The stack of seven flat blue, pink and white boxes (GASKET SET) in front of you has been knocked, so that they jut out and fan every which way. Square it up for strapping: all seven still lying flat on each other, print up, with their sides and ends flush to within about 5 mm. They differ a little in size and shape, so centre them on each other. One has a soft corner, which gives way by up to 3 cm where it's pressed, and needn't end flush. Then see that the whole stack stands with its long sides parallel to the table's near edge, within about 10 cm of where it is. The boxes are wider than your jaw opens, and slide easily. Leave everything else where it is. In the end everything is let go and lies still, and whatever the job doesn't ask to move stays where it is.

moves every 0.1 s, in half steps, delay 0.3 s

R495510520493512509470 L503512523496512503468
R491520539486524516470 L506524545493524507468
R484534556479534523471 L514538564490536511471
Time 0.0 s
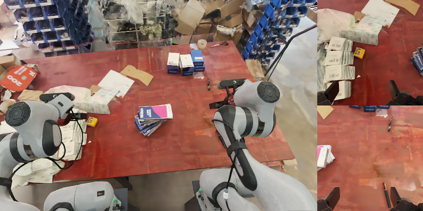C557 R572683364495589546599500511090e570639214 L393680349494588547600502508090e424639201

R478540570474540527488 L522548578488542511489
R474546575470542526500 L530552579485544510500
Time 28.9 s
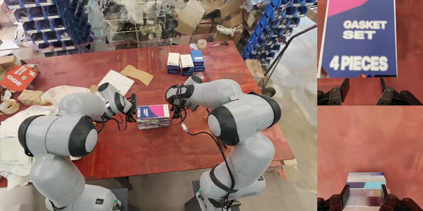C557 R514755396467594496510499401060e560618311 L454755391534594502508499400058e422618298

R451494487499502508500 L548492500503500494500
R452492483499502508500 L549488497
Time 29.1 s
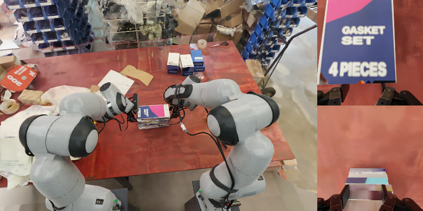C557 R512755397467594496511500401060e560618311 L455755392534594502508499400058e422618298

R453488477499502506500 L548486490
R453486472499502506500 L548482486
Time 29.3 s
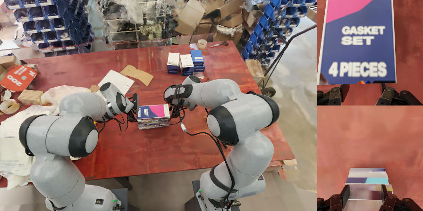C557 R512755397466594496511500401060e560618311 L455755392534594502508499400058e422618298

R454482468499502506500 L547480482503502494500
R452480465499502506500 L547478478503502494500
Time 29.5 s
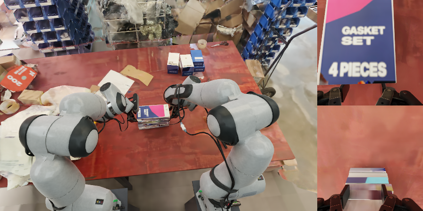C557 R512755397466594496510500401060e560618311 L455755392534594502508499400058e422618298

R454480466 L547478480501502494500
R454480466 L547478480501502494500
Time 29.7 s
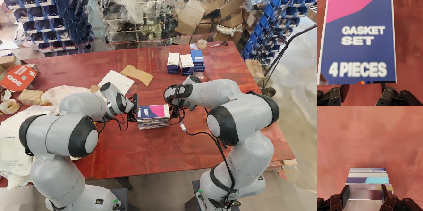C557 R512755397466594497510500400060e560618311 L455755392534594502508499400058e422618298

R454480466 L547478482501502494500
R454480468 L547478482501502494500
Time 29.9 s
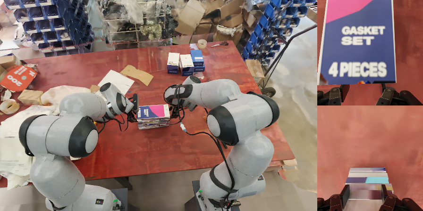C557 R512755396466594497509500400060e560618311 L455755391534594502508499400058e422618298

R454480468 L547478482501502494500
R454480468 L547478484501502494500
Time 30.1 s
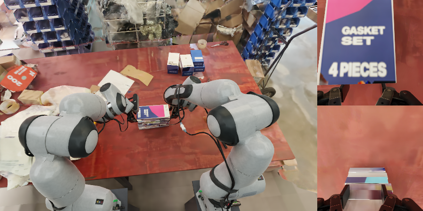C557 R512755396466594497509500400060e560618311 L455755391534594502508499400058e422618298

R454480468 L547478484501502494500
R454480468 L547478484503502494500
R452484465 L539480481
R451486463 L529482480
R452484463 L531480478
R452482463 L533478478
R484482470500502502500 L509480479501502496500
R515484476 L486484482502500498500
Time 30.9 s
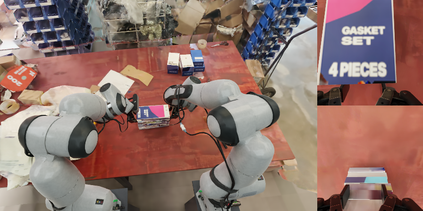C557 R512755396466594497509500400060e560618310 L455755391534594502508500400058e422618298

R523484479500502500500 L482484483
R523512495 L480510495
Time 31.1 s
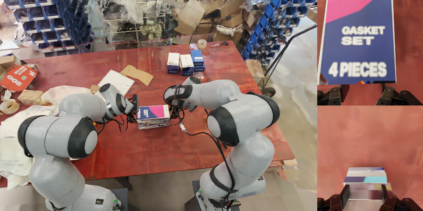C557 R512755395466594497509500400060e560618310 L454755390534594502508499400058e422618297

R521536511 L483536510502498500500
R515554524502498500500 L487556520
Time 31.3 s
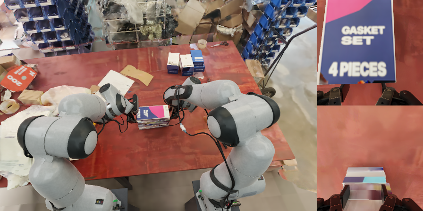C557 R512755395466594496509500400060e560618310 L454755390534594502508499400058e422618297

R492540517 L511542520502498498500
R470520510501498504500 L532522516
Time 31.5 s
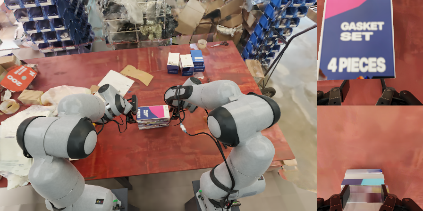C557 R514756394466594496509499400060e560618310 L452756390533594502508499400058e421618298

R457496504 L546496516
R450484497503498506500 L553484511503500494500
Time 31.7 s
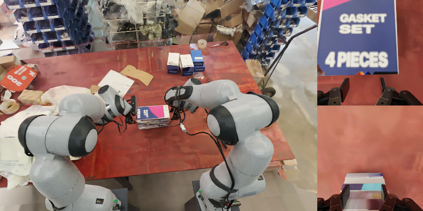C557 R515760395467594496509499400060e560619313 L451760390533594502509499400058e422619300

R450484493503498506500 L550484507503498494500
R457486490501500506500 L544488502501498494500
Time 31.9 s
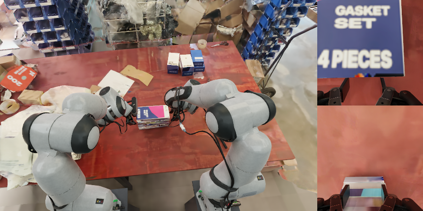C557 R513762395467594495510499400060e559620314 L453762390533594502508499400058e422620302

R453488488501500508500 L551488499501498494500
R451486491501498508500 L549484497501498494500
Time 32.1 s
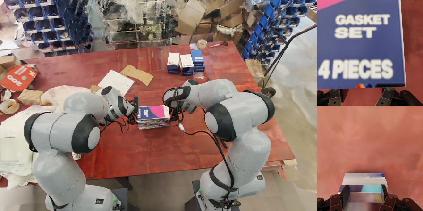C557 R512761395467594496510499401060e559620315 L454761391533594502508500400058e422620302

R450486497501496506500 L549480495501496494500
R449484503501494506500 L549476495501494494500
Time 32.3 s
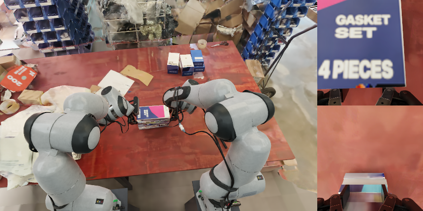C557 R512761395466594496510499401060e559620315 L454761391533594502508500400058e422620302

R448484509501492506500 L547472492501494494500
R448484509501492506500 L547472492503494494500
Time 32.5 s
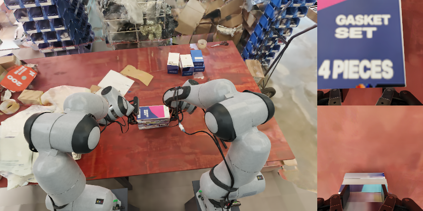C557 R512761395466594496510499400060e559620315 L454761391533594502508499400058e422620302

R449486505501492506500 L547472492503496494500
R451486503501492506500 L550472491503496494500
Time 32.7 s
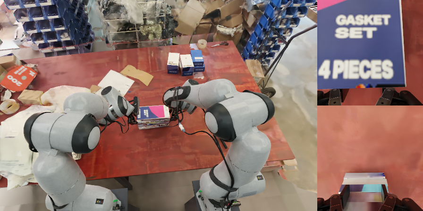C557 R512761395466594496510499400060e559620315 L454761391533594502509499400058e422620302

R451486502499494506500 L550474491503496494500
R452486500499494506500 L550472491503498494500
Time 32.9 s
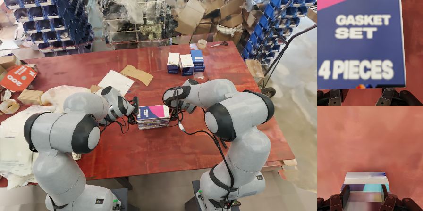C557 R511761396466594496510500401060e559620315 L454761391533594503509499400058e422620302

R452486500499494506500 L550472491501498494500
R452486500499494506500 L550472491501498494500
